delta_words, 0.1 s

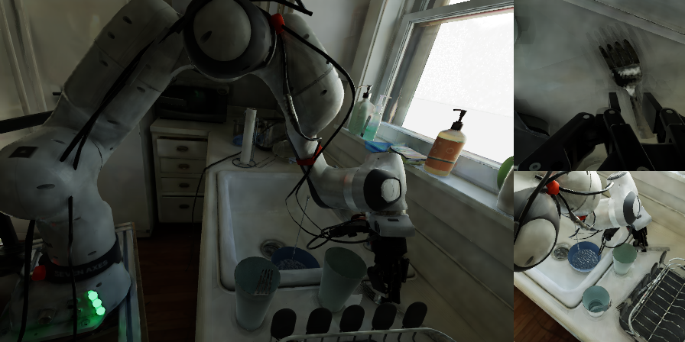R 376 464 359, 16 89 -43, 88 7 47, 29. Camera 490, 5 42 90, 99 -12 0

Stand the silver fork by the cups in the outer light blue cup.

R right 1 down 6 away 1 cw 1 tipright 1 open 1
